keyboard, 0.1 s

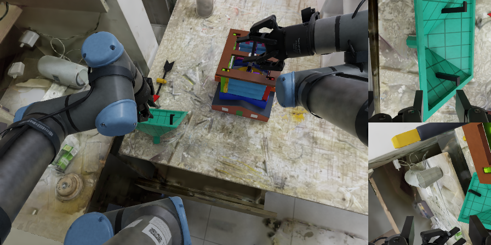R 93 532 437, -85 45 27, 29 84 -46, 53. L -188 650 332, 5 100 6, 20 -7 98, 33. Camera 885, -12 91 40, 99 13 0

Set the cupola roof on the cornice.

R> a2 r1 s1 k1 e1 j1 x1 L> a2 f2 s1
